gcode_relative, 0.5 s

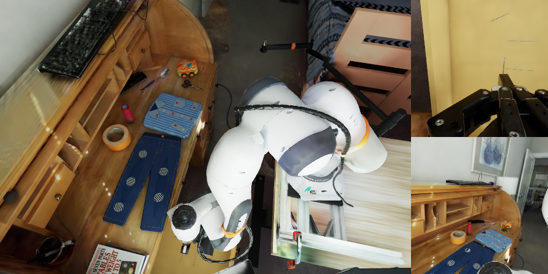R 412 312 88, 1 1 -100, 1 100 1, 1. Camera 315 458 1109, 11 -52 -85, -98 -20 0

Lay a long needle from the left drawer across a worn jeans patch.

G91 G1 X0.5 Y0.2 Z4.4 A0.0 B0.0 C0.0 S0.0
